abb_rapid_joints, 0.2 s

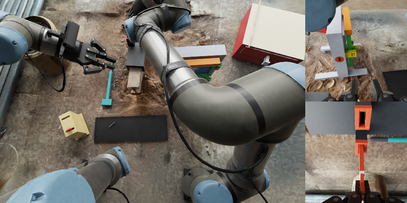R joints -63 -123 -76 -48 125 125, 680 129 234, 0 64 -77, -100 0 0, 6. L joints -60 -85 -105 -114 46 133, 441 138 314, -1 -81 -58, -100 0 1, 24. Camera 159 -57 831, 27 6 -96, 8 -100 -4
T_ROB_R: MoveAbsJ [-62.7,-123.0,-76.1,-47.8,125.3,125.1], vmax, fine, tool0;
T_ROB_R: g_MoveTo 5.8;
T_ROB_L: MoveAbsJ [-59.7,-84.6,-104.6,-114.2,45.9,133.4], vmax, fine, tool0;
T_ROB_L: g_MoveTo 24.1;

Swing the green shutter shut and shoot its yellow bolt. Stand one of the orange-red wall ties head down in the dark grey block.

T_ROB_R: MoveAbsJ [-62.8,-123.5,-76.9,-46.6,125.4,125.1], vmax, fine, tool0;
T_ROB_R: g_MoveTo 0.3;
T_ROB_L: g_MoveTo 24.6;
